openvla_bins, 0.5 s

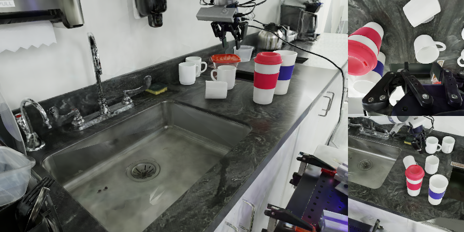R 219 -272 901, 26 69 67, -75 -30 60, 50. Camera 384, -4 -89 -46

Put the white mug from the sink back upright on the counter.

done
